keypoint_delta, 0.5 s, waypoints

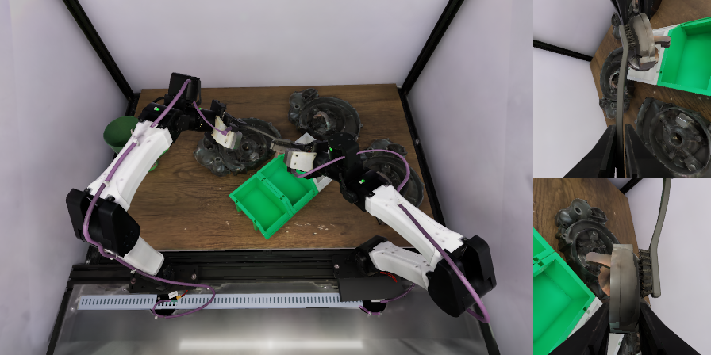R 65 686 442, -65 40 65, 16 -75 64, 22. L -81 629 486, 79 55 27, -33 75 -57, 6. Camera 916, -2 89 46, 100 2 0

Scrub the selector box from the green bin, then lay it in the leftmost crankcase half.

R500501500503482514495516485 L496509503500500502496510496
